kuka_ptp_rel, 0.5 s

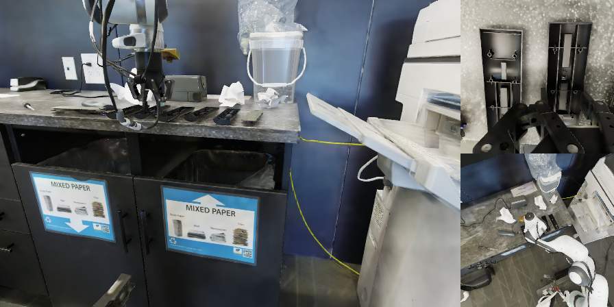R joints -18 59 44 -69 -41 112 -157, 742 121 11, 0 1 -100, 6 -100 -1, 44. Camera 26 -262 149, 92 19 -33, 20 -98 1

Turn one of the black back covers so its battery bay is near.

PTP_REL {A1 -0.03, A2 -0.10, A3 -0.01, A4 -0.22, A5 -0.12, A6 0.21, A7 0.23}
GRIP(4.2)
